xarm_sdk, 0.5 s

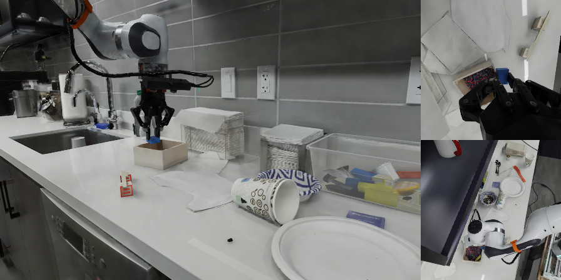R 554 245 112, -8 1 -100, -99 12 8, 28. Camera 140 -523 288, 63 75 -22, 76 -65 -3
arm.set_servo_cartesian([553.5, 244.5, 111.5, 175.4, -0.2, -96.8])
arm.set_gripper_position(266)

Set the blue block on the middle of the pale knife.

arm.set_servo_cartesian([425.3, 176.6, 80.8, 176.1, -0.3, -111.1])
arm.set_gripper_position(1)
